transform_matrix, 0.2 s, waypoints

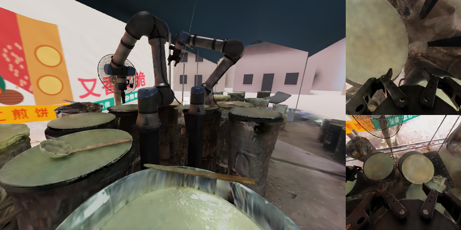R 373 -297 463, 51 3 -86, 3 -100 -2, 87. L 486 187 118, 4 -2 -100, -93 36 -4, 88. Camera -667 684 288, 70 -68 -23, -69 -72 0
right matrix: 0.862 0.029 0.506 0.373 0.014 -0.999 0.035 -0.297 0.506 -0.023 -0.862 0.463; gripper: 0.087
left matrix: -0.364 -0.931 0.036 0.486 -0.931 0.364 -0.021 0.187 0.006 -0.041 -0.999 0.118; gripper: 0.088

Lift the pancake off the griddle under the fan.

left matrix: -0.520 -0.854 0.007 0.481 -0.854 0.520 -0.003 0.167 -0.001 -0.008 -1.000 0.085
